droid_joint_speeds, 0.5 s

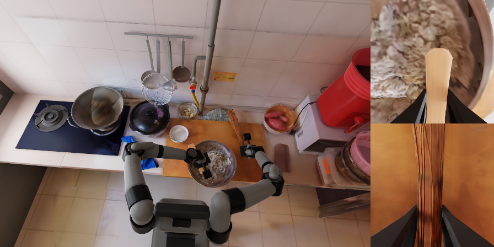R joints -58 58 -80 -70 84 25 -5, 461 -389 69, 41 7 -91, 13 -99 -1, 28. L joints -73 17 -90 -106 -16 20 -67, 320 -90 139, 1 0 -100, -41 91 0, 24. Camera -82 -4 1343, 49 1 -87, 5 -100 2

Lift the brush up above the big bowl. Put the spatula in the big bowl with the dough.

[0.00, 0.00, 0.00, 0.00, 0.00, 0.00, 0.00, 1.00, 0.17, -0.52, 0.04, 0.37, 0.00, 0.28, -0.09, 1.00]
